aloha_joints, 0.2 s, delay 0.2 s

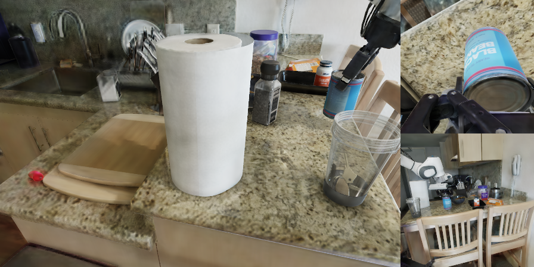R joints -53 -20 41 -136 30 136 -42, 531 -68 132, 33 4 -94, -18 98 -2, 75. Camera 258 589 369, 69 -50 -53, -60 -80 -3
[-0.920, -0.357, 0.723, -2.376, 0.516, 2.381, -0.725, 0.84]

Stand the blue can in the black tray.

[-1.009, 0.211, 0.833, -1.821, -0.025, 2.299, -0.383, 0.38]
